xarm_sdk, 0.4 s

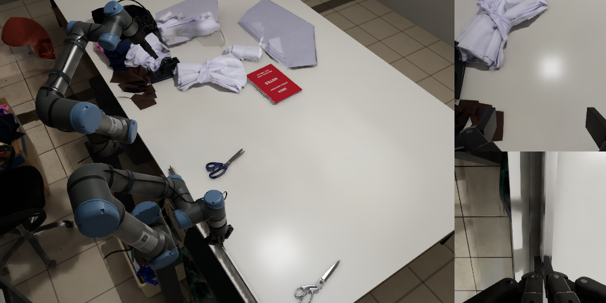R 225 -493 44, 0 -12 -99, 100 0 0, 3. L 371 363 418, 46 -2 -89, 0 -100 2, 88. Camera -142 -1137 1566, 33 54 -77, 85 -53 0
right.set_servo_cartesian([224.6, -493.2, 44.1, -179.9, 6.9, 90.3])
right.set_gripper_position(33)
left.set_servo_cartesian([371.2, 363.2, 418.2, 178.8, -27.1, 0.4])
left.set_gripper_position(850)

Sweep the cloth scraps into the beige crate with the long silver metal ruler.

right.set_servo_cartesian([258.4, -482.8, 28.9, -179.9, 6.3, 92.3])
right.set_gripper_position(0)
